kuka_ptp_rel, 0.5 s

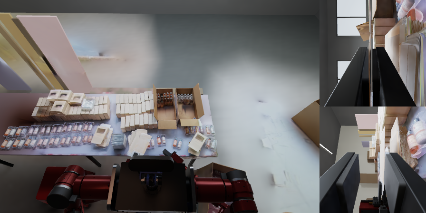R joints 80 -87 38 87 15 11 -111, 290 -67 135, 66 76 0, 0 0 -100, 22. L joints -58 -77 150 -88 137 53 -34, 274 152 101, 93 -38 -1, 0 0 -100, 1. Camera -109 -26 1373, 54 0 -84, 2 -100 1

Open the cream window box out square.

R: GRIP(22.3)
L: PTP_REL {A1 -10.00, A2 -4.25, A3 0.87, A4 -3.67, A5 -3.08, A6 -22.72, A7 2.48}
L: GRIP(0.5)
